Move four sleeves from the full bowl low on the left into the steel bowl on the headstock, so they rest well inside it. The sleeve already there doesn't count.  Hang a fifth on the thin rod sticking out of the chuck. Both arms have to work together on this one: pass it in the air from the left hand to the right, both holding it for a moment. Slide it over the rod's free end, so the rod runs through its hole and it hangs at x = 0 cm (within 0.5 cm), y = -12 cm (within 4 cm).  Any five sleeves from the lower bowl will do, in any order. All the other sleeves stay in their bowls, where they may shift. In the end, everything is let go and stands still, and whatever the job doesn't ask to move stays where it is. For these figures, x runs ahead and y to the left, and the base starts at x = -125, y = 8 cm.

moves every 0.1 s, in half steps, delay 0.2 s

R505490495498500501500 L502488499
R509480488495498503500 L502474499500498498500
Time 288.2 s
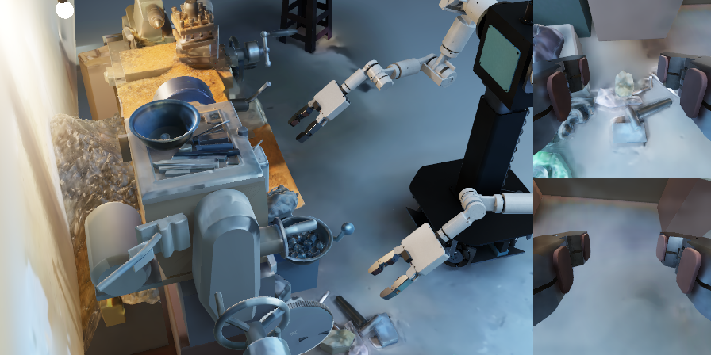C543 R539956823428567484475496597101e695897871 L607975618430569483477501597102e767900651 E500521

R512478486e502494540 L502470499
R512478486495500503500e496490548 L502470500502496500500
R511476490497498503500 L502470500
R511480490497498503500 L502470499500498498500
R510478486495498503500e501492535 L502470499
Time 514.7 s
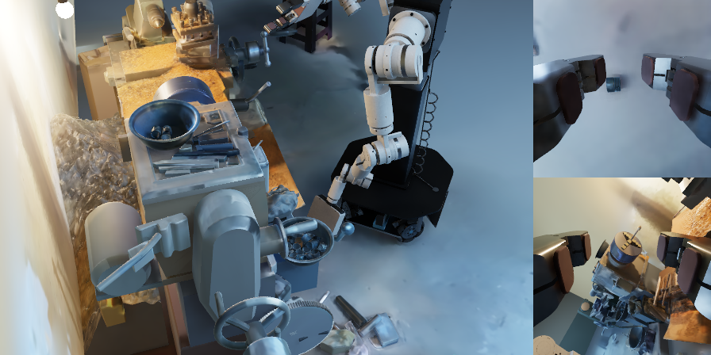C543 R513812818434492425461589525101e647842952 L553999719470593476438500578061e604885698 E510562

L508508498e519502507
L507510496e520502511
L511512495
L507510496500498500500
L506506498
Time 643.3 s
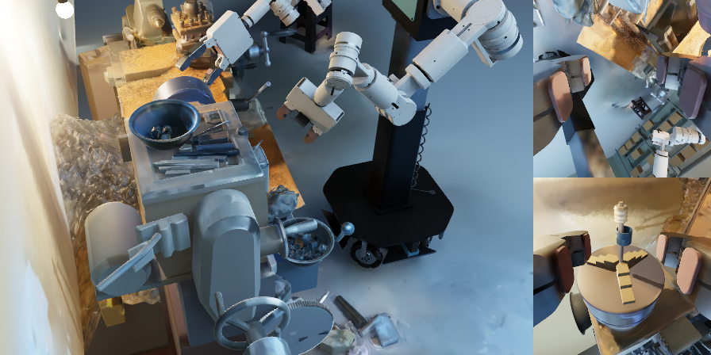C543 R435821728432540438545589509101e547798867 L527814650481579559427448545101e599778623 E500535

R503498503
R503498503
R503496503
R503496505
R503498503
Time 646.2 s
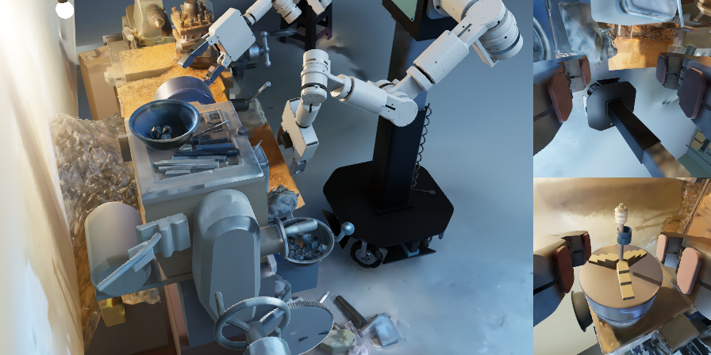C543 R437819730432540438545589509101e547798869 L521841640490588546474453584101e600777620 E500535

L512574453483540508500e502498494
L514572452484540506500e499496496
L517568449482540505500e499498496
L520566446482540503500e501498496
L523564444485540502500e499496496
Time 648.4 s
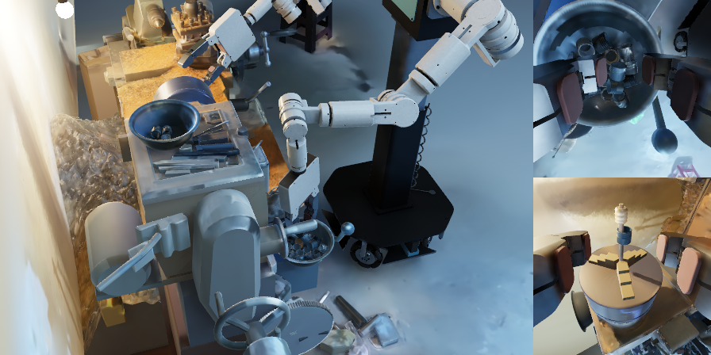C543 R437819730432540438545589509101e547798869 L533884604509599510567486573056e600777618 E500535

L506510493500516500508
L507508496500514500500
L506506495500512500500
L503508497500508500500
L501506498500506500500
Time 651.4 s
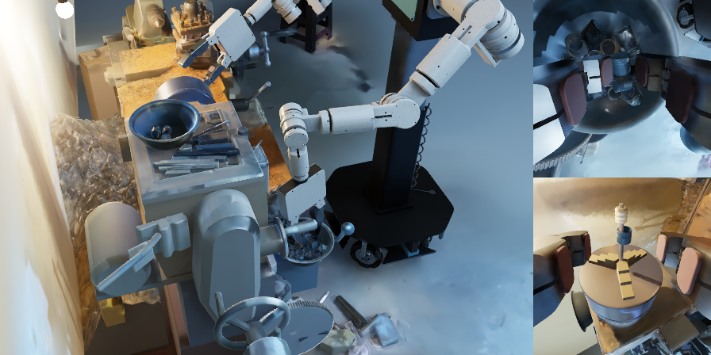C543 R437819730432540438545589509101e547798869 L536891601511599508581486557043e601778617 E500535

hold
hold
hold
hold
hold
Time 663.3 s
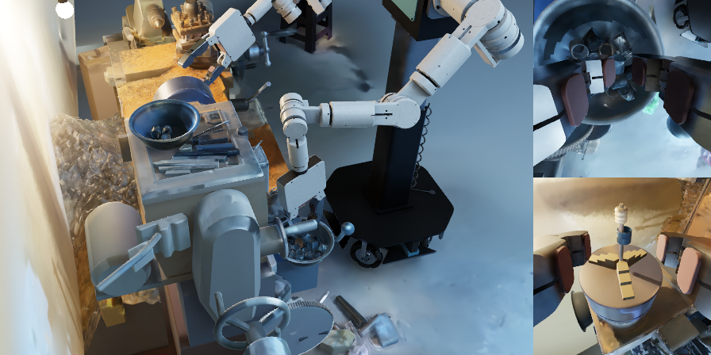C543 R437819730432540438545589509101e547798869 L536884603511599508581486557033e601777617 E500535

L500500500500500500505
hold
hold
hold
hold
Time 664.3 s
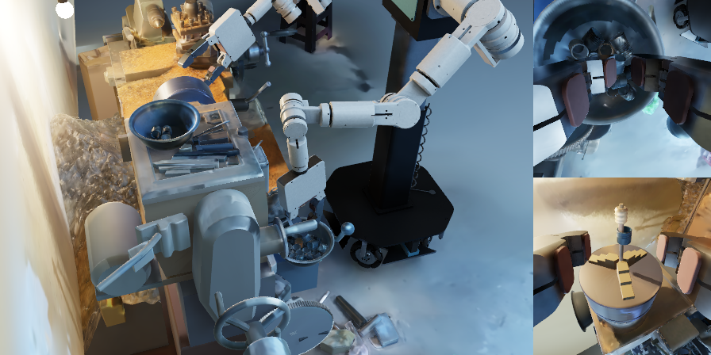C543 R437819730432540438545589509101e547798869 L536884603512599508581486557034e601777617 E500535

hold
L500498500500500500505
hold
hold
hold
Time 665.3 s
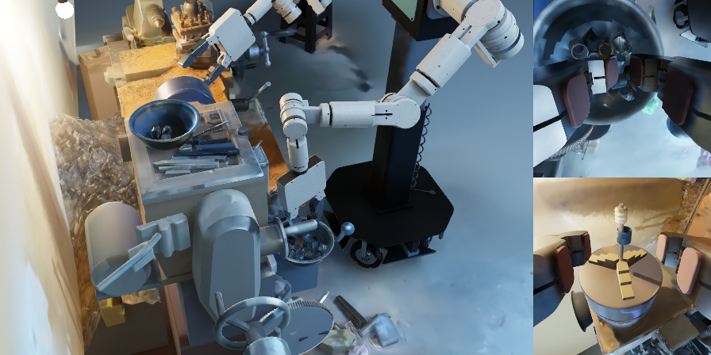C543 R437819730432540438545589509101e547798869 L536884603512599508581486557030e601777617 E500535

hold
hold
L500500500500500500505
hold
hold
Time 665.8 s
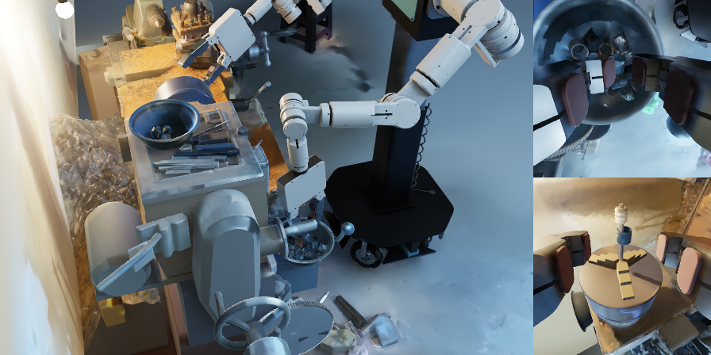C543 R437819730432540438545589509101e547798869 L536884603512599508581486557032e601777617 E500535

L500500500500500500505
hold
hold
hold
L500500500500500500507
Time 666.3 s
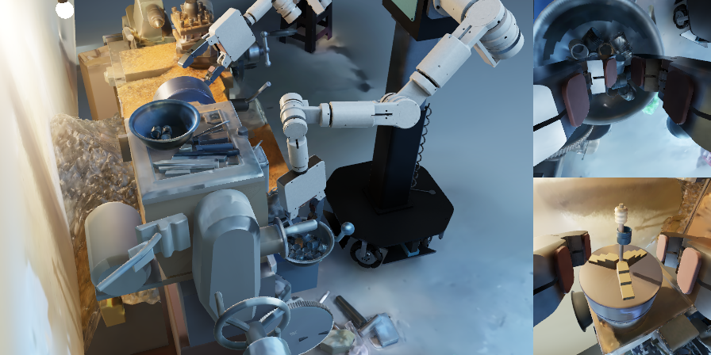C543 R437819730432540438545589509101e547798869 L536884603512599508581486557028e601777617 E500535

hold
hold
L500500500500500500505
hold
hold
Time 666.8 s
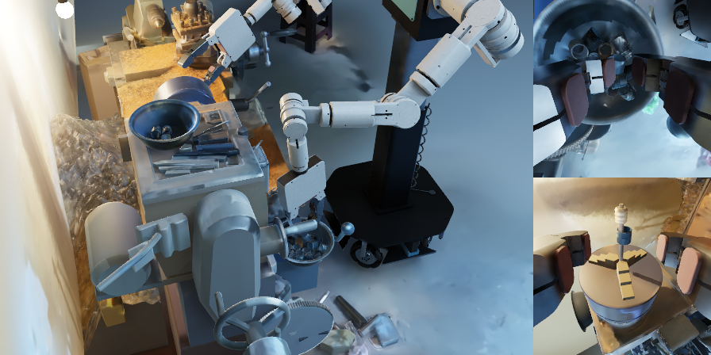C543 R437819730432540438545589509101e547798869 L536884603512599508581486557033e601777617 E500535

hold
L500500500500500500506
hold
hold
L500498500500500500506
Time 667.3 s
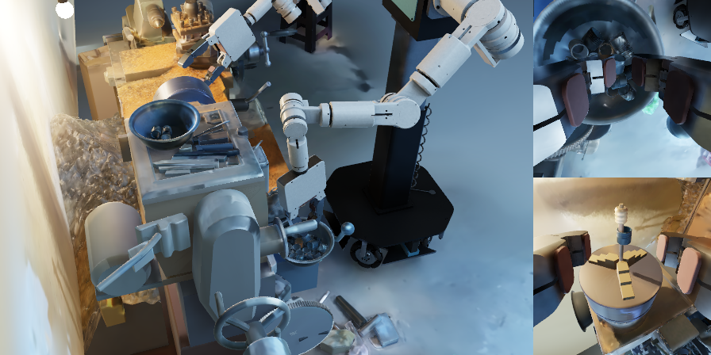C543 R437819730432540438545589509101e547798869 L536884603512599508581486557026e601777617 E500535

hold
hold
hold
hold
hold
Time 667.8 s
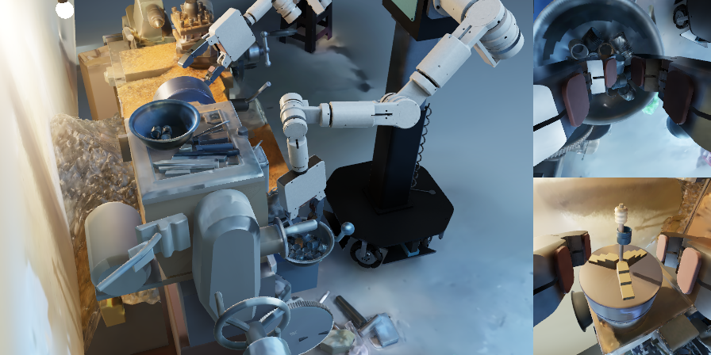C543 R437819730432540438545589509101e547798869 L536884603512599508581486557031e601777617 E500535

hold
L500506500498500499519
L498510499497498497516
L498512499
L500510500499498498500
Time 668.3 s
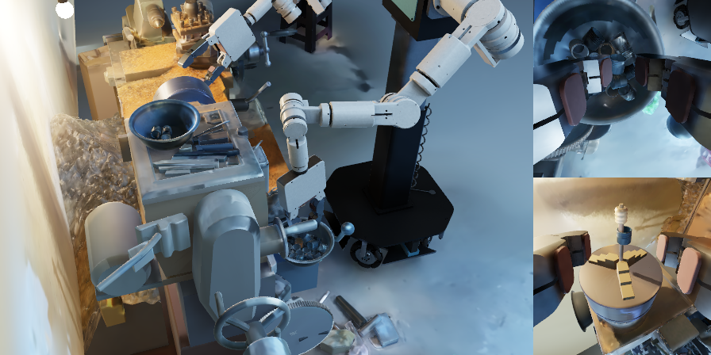C543 R437819730432540438545589509101e547798869 L536884602512599507581486557044e601777617 E500535

L500508500
L500506500499500498500
L499506498497500497500
L498506499
L500506500499498498500
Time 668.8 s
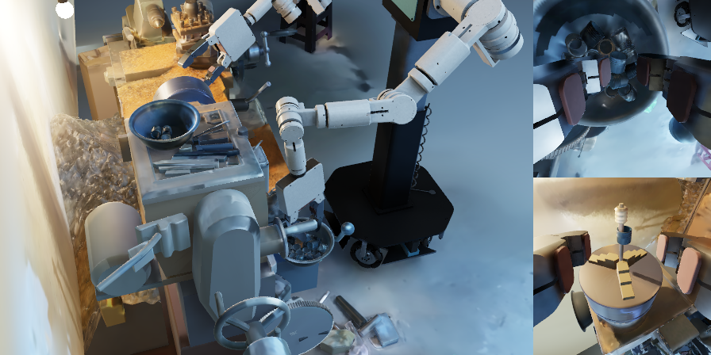C543 R437819730432540438545589509101e547798869 L537887602514599506579485559046e598775619 E500535

L500506500
L498502501498500499505
L500502500
L498504499
L501504498499498498500
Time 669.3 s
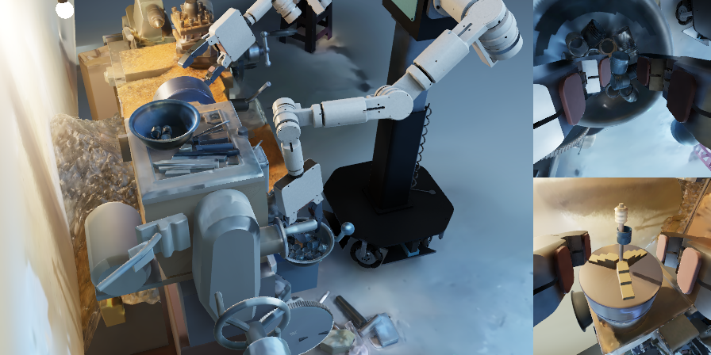C543 R437819730432540438545589509101e547798869 L536888602515599504579485560044e596773621 E500535

L501504498e487484509
L498502499
L500504500
L500504500499500498500
L500504500e486482512
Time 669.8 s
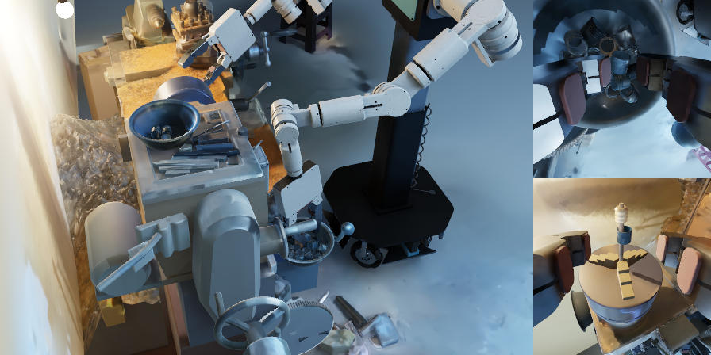C543 R437819730432540438545589509101e547798869 L536890602517599504578484561044e594771622 E500535

L500502500
L498502499
hold
hold
hold
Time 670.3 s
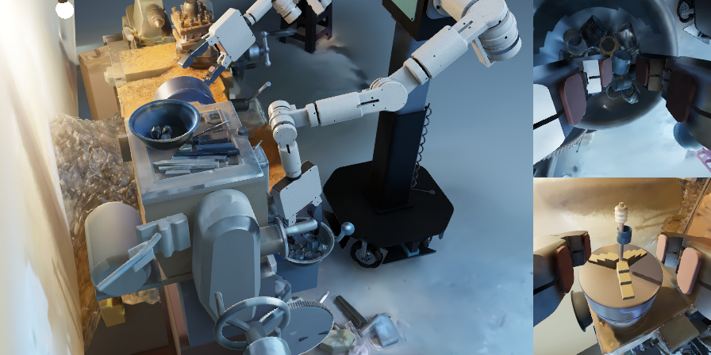C543 R437819730432540438545589509101e547798869 L536891601518598503578484561047e592768624 E500535

hold
hold
hold
hold
hold
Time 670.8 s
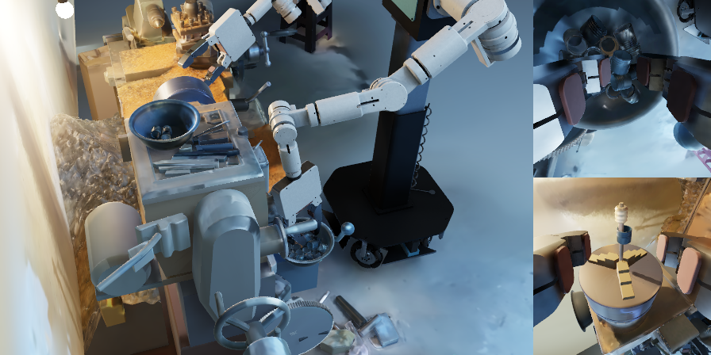C543 R437819730432540438545589509101e547798869 L536891601518598503578484561047e592768624 E500535

hold
hold
hold
hold
hold
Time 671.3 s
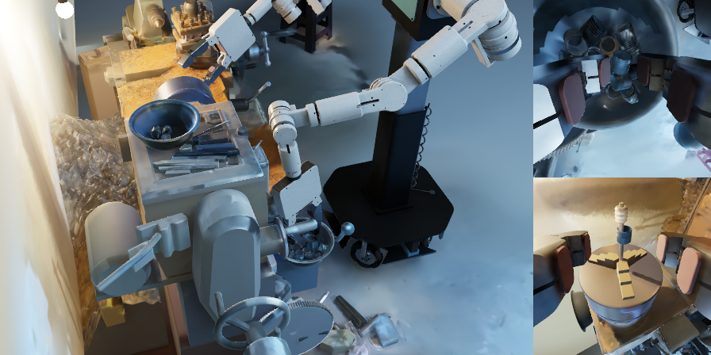C543 R437819730432540438545589509101e547798869 L536891601518598503578484561046e592768624 E500535

hold
hold
hold
hold
hold
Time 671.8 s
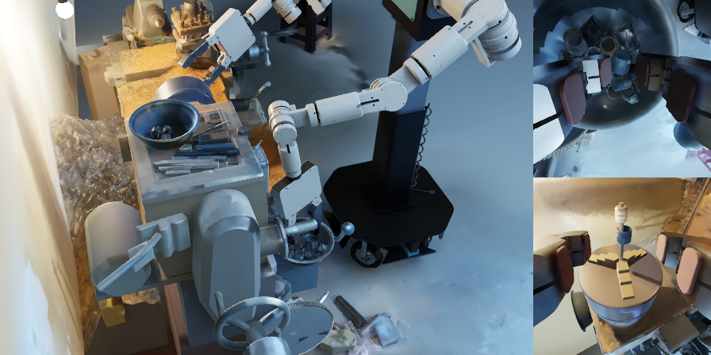C543 R437819730432540438545589509101e547798869 L536891601518598503578484561044e592768624 E500535

hold
hold
hold
hold
hold
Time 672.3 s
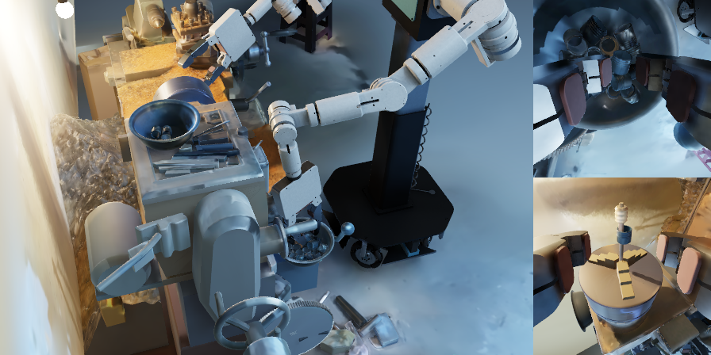C543 R437819730432540438545589509101e547798869 L536891601518598503578484561045e592768624 E500535

hold
hold
hold
hold
hold
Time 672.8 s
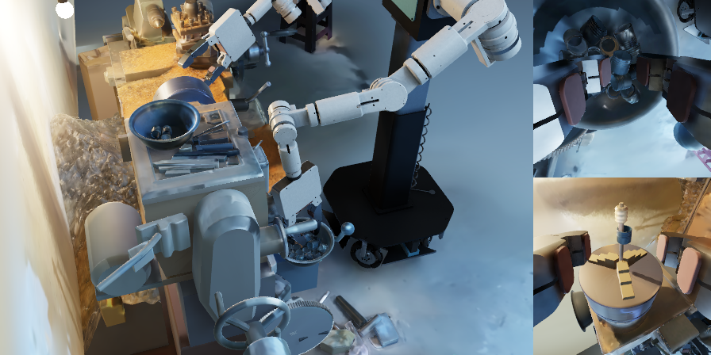C543 R437819730432540438545589509101e547798869 L536891601518598503578484561047e592768624 E500535

hold
hold
hold
hold
hold
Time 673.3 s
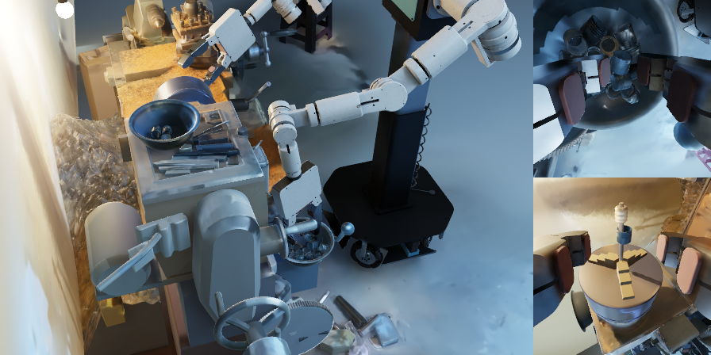C543 R437819730432540438545589509101e547798869 L536891601518598503578484561046e592768624 E500535

hold
hold
hold
hold
hold
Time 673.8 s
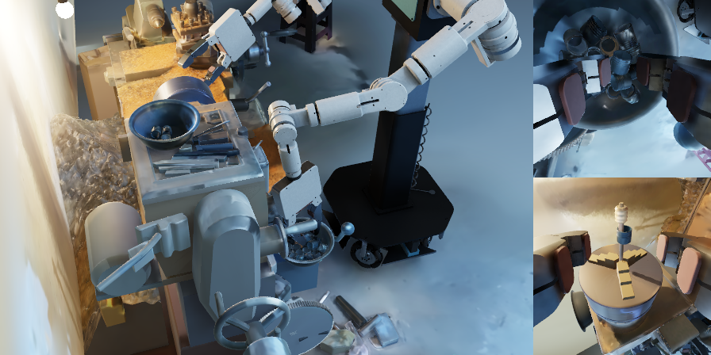C543 R437819730432540438545589509101e547798869 L536891601518598503578484561044e592768624 E500535

hold
hold
hold
hold
hold
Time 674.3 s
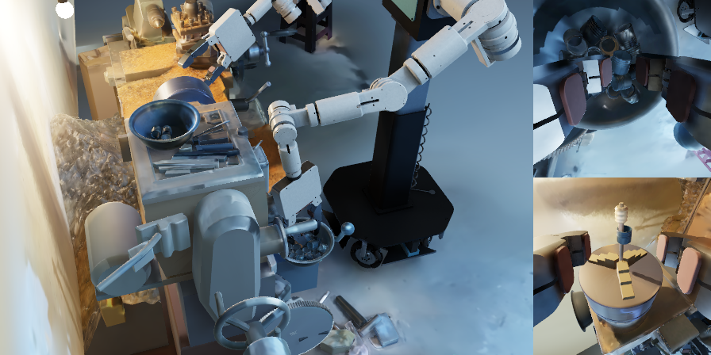C543 R437819730432540438545589509101e547798869 L536891601518598503578484561046e592768624 E500535

hold
hold
hold
hold
hold
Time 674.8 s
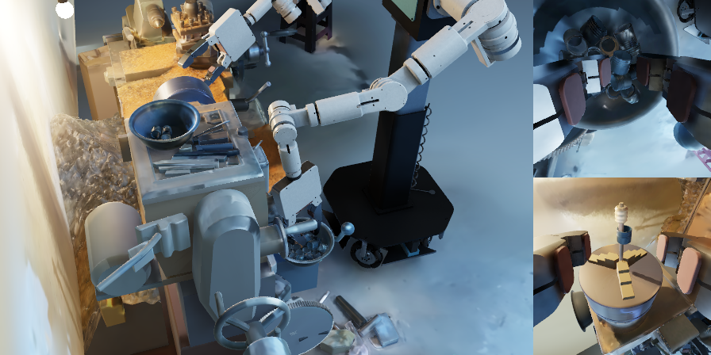C543 R437819730432540438545589509101e547798869 L536891601518598503578484561047e592768624 E500535

hold
hold
hold
hold
hold
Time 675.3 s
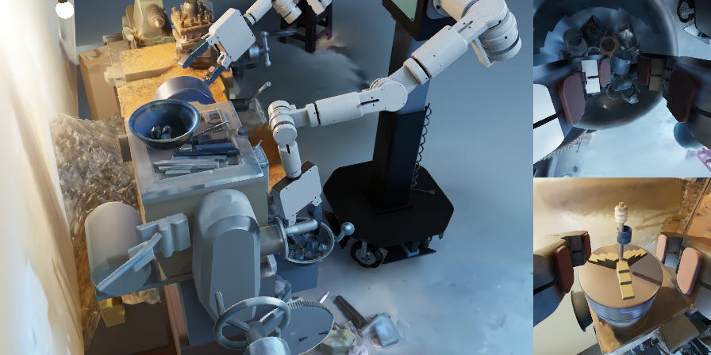C543 R437819730432540438545589509101e547798869 L536891601518598503578484561046e592768624 E500535

hold
hold
hold
hold
hold
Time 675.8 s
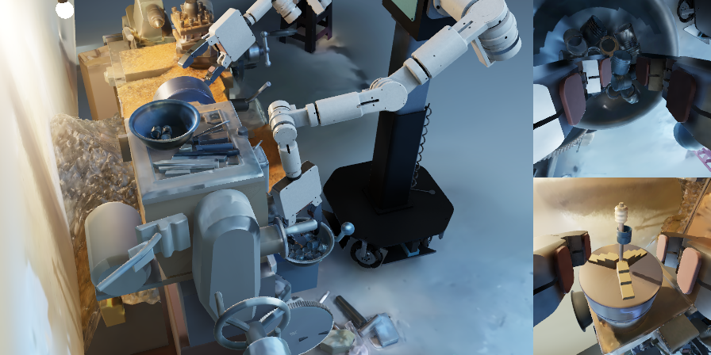C543 R437819730432540438545589509101e547798869 L536891601518598503578484561043e592768624 E500535

hold
hold
hold
hold
hold
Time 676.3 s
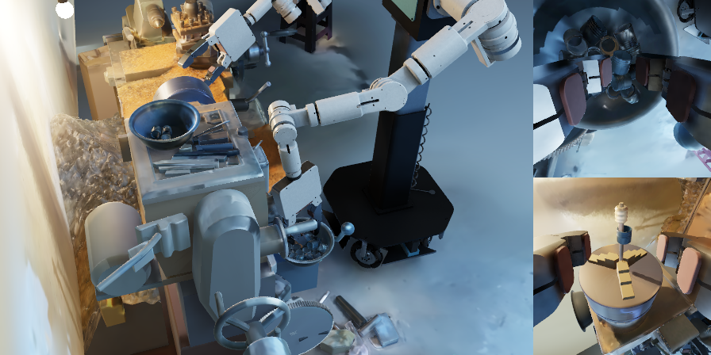C543 R437819730432540438545589509101e547798869 L536891601518598503578484561045e592768624 E500535

hold
hold
hold
hold
hold
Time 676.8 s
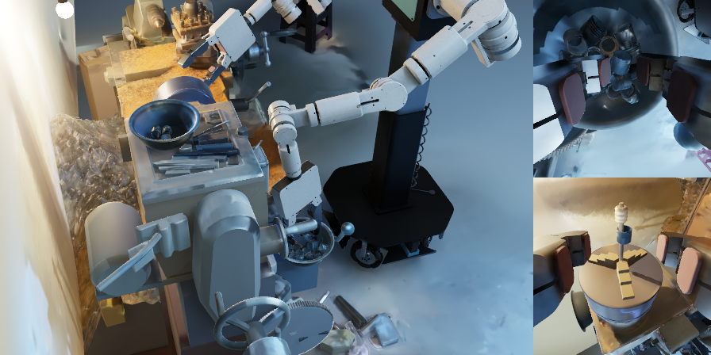C543 R437819730432540438545589509101e547798869 L536891601518598503578484561047e592768624 E500535

hold
hold
hold
hold
hold
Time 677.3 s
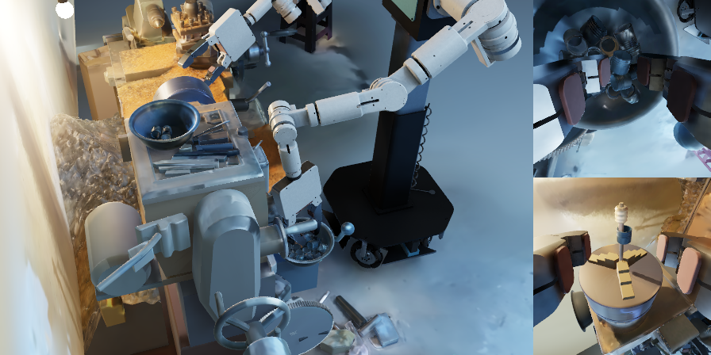C543 R437819730432540438545589509101e547798869 L536891601518598503578484561046e592768624 E500535

hold
hold
hold
hold
hold
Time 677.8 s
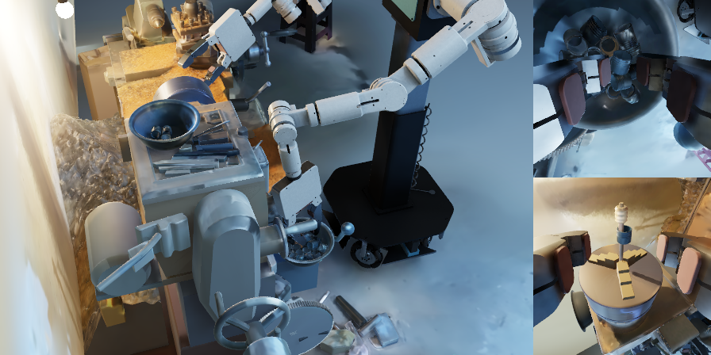C543 R437819730432540438545589509101e547798869 L536891601518598503578484561044e592768624 E500535

hold
hold
hold
hold
hold
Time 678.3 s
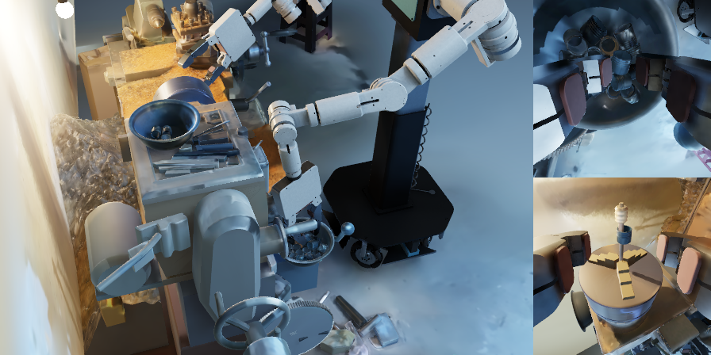C543 R437819730432540438545589509101e547798869 L536891601518598503578484561046e592768624 E500535

hold
hold
L499502502506510502500
L496506505509520505500
L497504503507516504500
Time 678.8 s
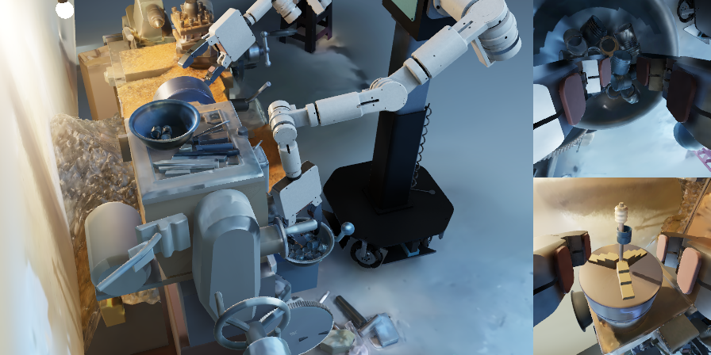C543 R437819730432540438545589509101e547798869 L536891602517598504580483557047e592767624 E500535

L498506501506510502500e493484502
L500504500504506501500e488476507
L499500498502504501500
L499504504504506501500
L499504502e499500498
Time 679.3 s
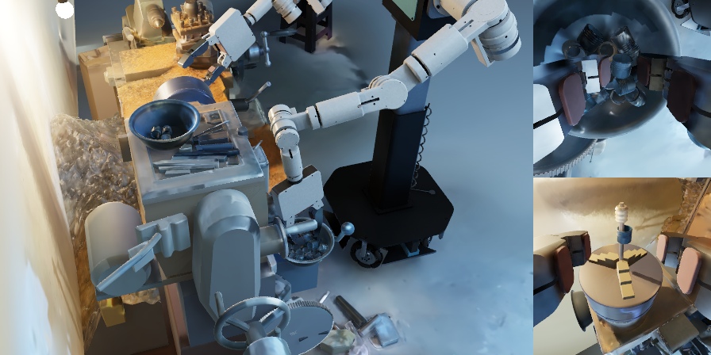C543 R437819730432540438545589509101e548798869 L536892602516598507586483549047e592765623 E500535

L500504500e501504498
L501506498
L499504502
L499506502
L500504500
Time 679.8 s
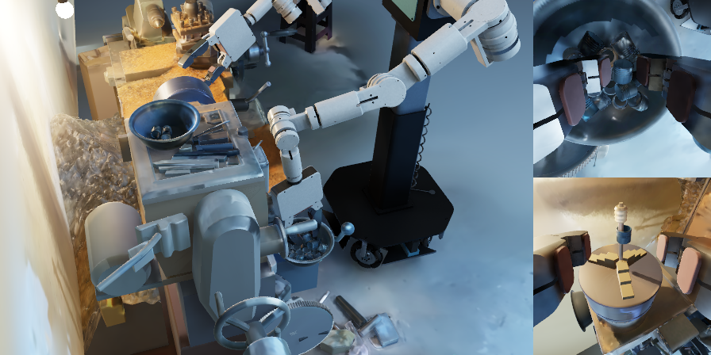C543 R437819730432540438545589509101e547798869 L536894603515598509587482546043e591764624 E500535

L500504500
L500506500
L500506500
L500504500
L500504500
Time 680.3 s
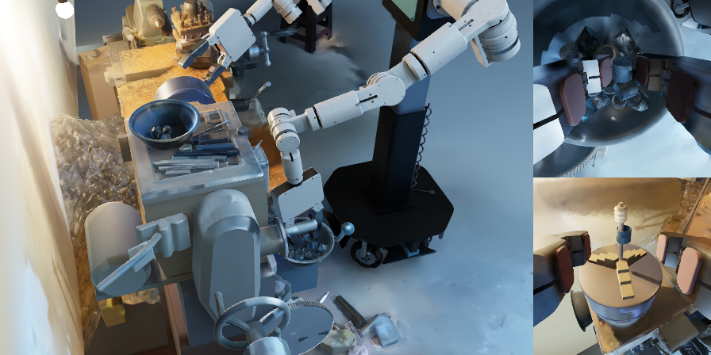C543 R437820730432540438545589509101e547798869 L536895603515598508587483547045e590764625 E500535

L500504500
hold
hold
hold
hold
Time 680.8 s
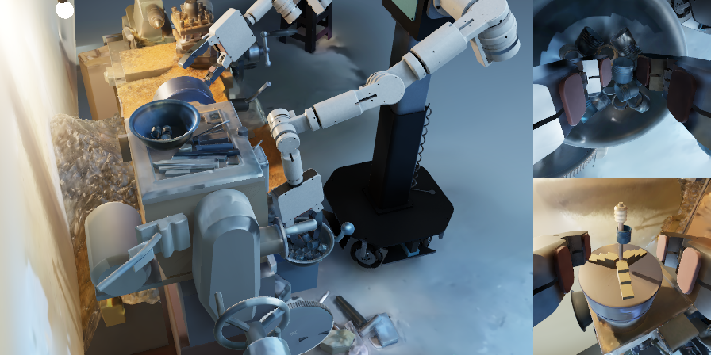C543 R437820730432540438545589509101e547798869 L536895602515598508587483547046e590763625 E500535

hold
L500504500500500500483
L500506500500500500483
hold
hold
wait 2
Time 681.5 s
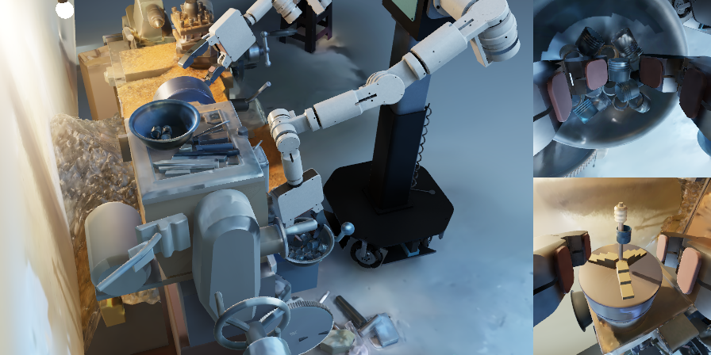C543 R437820730432540438545589509101e547798869 L535896602515599508587483547031e590763625 E500535

L500502500500500500509
hold
hold
L500500500500500500506
hold
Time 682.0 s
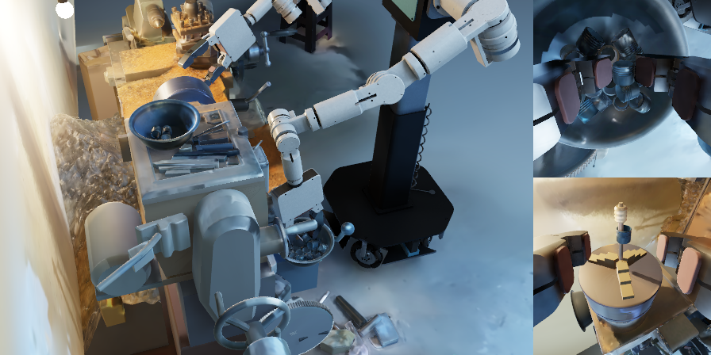C543 R437820730432540438545589509101e547798869 L535896602515599508587483547027e590763625 E500535

hold
L500500500500500500506
hold
hold
L498502499500500500506
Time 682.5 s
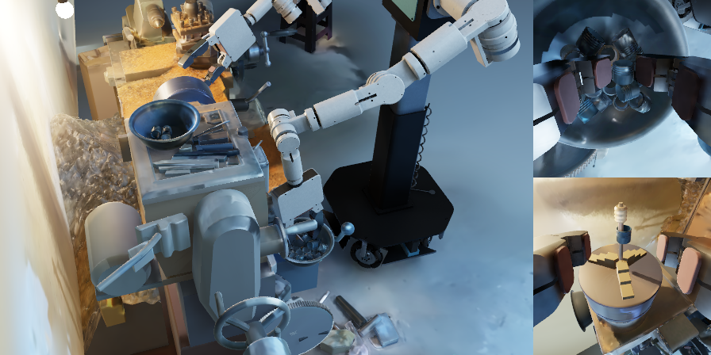C543 R437820730432540438545589509101e547798869 L535896602515599508587483547026e590763625 E500535

hold
hold
L500500500501500498505
hold
hold
